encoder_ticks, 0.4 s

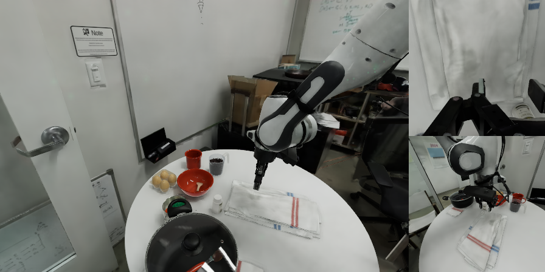R joints -4 58 -4 -96 18 154 -37, 639 -79 120, 2 8 -100, -26 96 7, 57. Camera 449 519 631, 53 -71 -46, -80 -60 1
2003,2705,2003,953,2250,3799,1631,57

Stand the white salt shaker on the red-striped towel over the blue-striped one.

2098,2763,1969,1065,2256,3802,1775,67
